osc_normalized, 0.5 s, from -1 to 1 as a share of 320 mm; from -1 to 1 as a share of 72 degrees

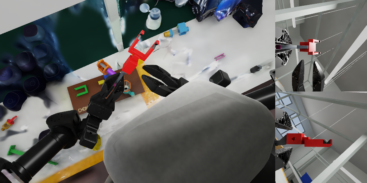R 289 -43 361, 62 67 41, 75 -36 -55, 38. L 314 32 322, 42 -71 56, -63 -67 -39, 8. Camera 145 34 873, 19 -7 -98, -34 -94 0

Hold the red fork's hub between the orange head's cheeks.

[-0.001, 0.001, 0.001, 0.001, -0.002, 0.002, 0.16, -0.061, 0.136, 0.002, -0.015, 0.004, 0.016, 1.00]
